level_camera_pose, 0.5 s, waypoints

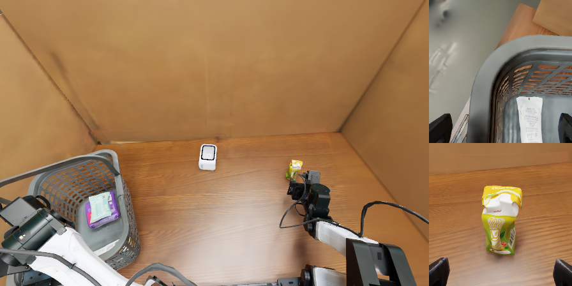R 362 718 420, 15 39 91, 99 -1 -16, 80. L -440 539 70, -58 76 -29, -47 -3 88, 78. Camera 851, -2 74 67, 100 2 0
R591679355515539591599499484080 L390635267442576471453497588078

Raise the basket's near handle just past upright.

L390645267444578470454501589078
